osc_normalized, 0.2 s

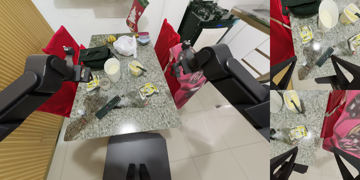R 545 -210 239, 39 14 -91, 34 -94 1, 99. L 488 300 240, 42 0 -91, 0 -100 0, 99. Base. Camera 218 24 581, 52 1 -86, 2 -100 0

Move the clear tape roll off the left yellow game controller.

[0.000, 0.000, 0.000, 0.000, 0.000, 0.000, -0.98, 0.000, 0.000, 0.000, 0.000, 0.000, 0.000, -0.98, 0.065, 0.004, -0.005]
